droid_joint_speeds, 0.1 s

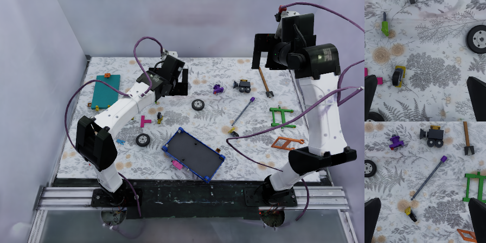R joints 14 90 126 -74 11 9, 351 -245 393, 80 -1 -60, -1 -100 0, 91. L joints -36 98 92 -42 -24 -24, 388 92 208, 73 -3 -68, -4 -100 -1, 92. Camera -194 36 937, 50 1 -86, 0 -100 -1

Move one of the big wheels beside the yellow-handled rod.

[0.00, 0.00, 0.00, 0.00, 0.00, 0.00, 0.01, -0.16, 0.31, 0.07, 0.13, -0.11, -0.18, 0.00]
